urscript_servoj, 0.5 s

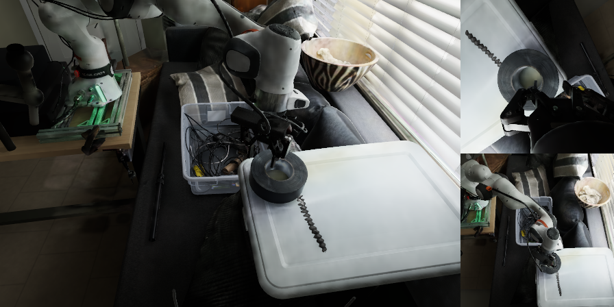R joints -38 62 -13 -51 5 112 -97, 539 -577 83, -10 -8 -99, -77 64 3, 66. Camera 366 -1152 624, 11 75 -66, 99 -15 0
servoj([-0.6690, 1.0768, -0.2229, -0.8973, 0.0823, 1.9533, -1.6912])
rq_move(61)

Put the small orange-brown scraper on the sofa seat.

servoj([-0.5184, 0.7515, -0.2620, -1.3709, 0.0888, 2.0766, -1.4076])
rq_move(75)
